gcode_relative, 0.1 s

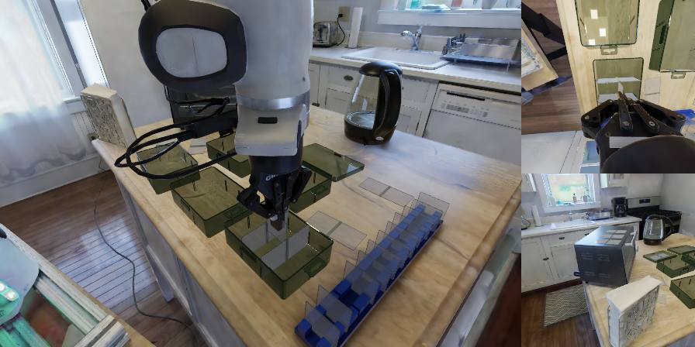R 301 -402 77, 2 -1 -100, 93 -37 3, 2. Camera 9 -560 384, 71 45 -54, 52 -85 -4

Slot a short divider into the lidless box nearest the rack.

G91 G1 X0.1 Y0.0 Z-1.7 A0.0 B0.0 C0.0 S0.0
